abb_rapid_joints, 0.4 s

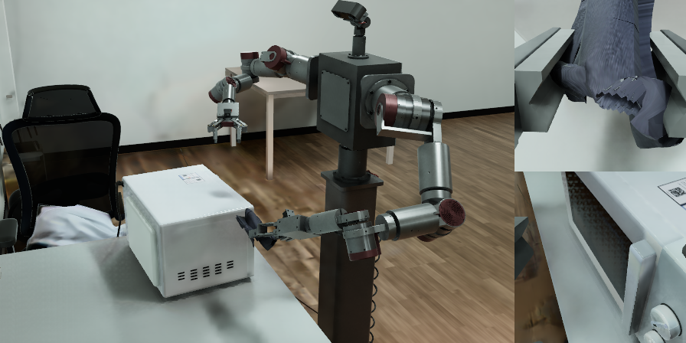R joints 117 -11 -116 -113 126 37 -47, 341 -224 347, 31 85 -42, 94 -34 -1, 74. L joints 80 51 -96 -71 77 -68 -72, 433 373 259, 37 -81 -45, -89 -17 -42, 35. Camera 941 1739 977, -32 -88 -34, -94 34 0
T_ROB_R: MoveAbsJ [116.5,-11.5,-116.2,-113.1,125.8,36.8,-46.9], vmax, fine, tool0;
T_ROB_R: g_MoveTo 74.1;
T_ROB_L: MoveAbsJ [80.2,51.0,-95.5,-71.1,77.1,-67.8,-71.8], vmax, fine, tool0;
T_ROB_L: g_MoveTo 35.3;

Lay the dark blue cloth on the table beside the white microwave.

T_ROB_R: g_MoveTo 75.1;
T_ROB_L: MoveAbsJ [84.8,65.3,-103.5,-62.5,86.1,-59.8,-49.3], vmax, fine, tool0;
T_ROB_L: g_MoveTo 0.0;
